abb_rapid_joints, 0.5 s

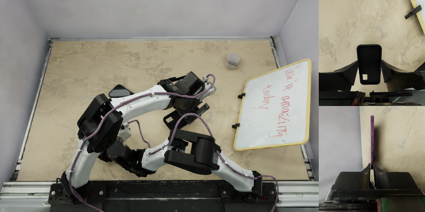R joints 77 135 72 43 24 83, 168 271 31, 59 74 -33, 0 -40 -91, 8. L joints -54 123 98 -34 1 2, 298 -100 74, 28 -42 -86, -83 -56 1, 75. Camera -157 11 957, 48 0 -88, 0 -100 0
T_ROB_R: MoveAbsJ [77.0,135.1,72.3,43.2,24.1,83.4], vmax, fine, tool0;
T_ROB_R: g_MoveTo 7.9;
T_ROB_L: MoveAbsJ [-54.5,122.6,97.9,-34.0,1.0,1.8], vmax, fine, tool0;
T_ROB_L: g_MoveTo 74.9;

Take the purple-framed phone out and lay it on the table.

T_ROB_R: MoveAbsJ [77.0,134.7,72.2,43.2,24.3,83.4], vmax, fine, tool0;
T_ROB_R: g_MoveTo 0.0;
T_ROB_L: MoveAbsJ [-62.4,128.0,103.4,-30.7,-1.1,-0.9], vmax, fine, tool0;
T_ROB_L: g_MoveTo 58.0;
